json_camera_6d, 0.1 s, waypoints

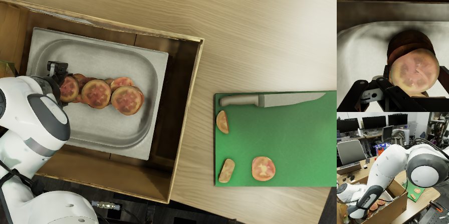R -255 -58 1202, 19 -13 97, 18 -97 -16, 68. Camera 1256, -6 12 -99
{"arm": {"position": [-0.255, -0.058, 1.202], "rotation": [-0.965, -0.207, 0.161, 0.181, -0.970, -0.163], "gripper": 0.068}}

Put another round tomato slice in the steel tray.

{"arm": {"position": [-0.254, -0.058, 1.202], "rotation": [-0.966, -0.204, 0.158, 0.179, -0.971, -0.162], "gripper": 0.076}}
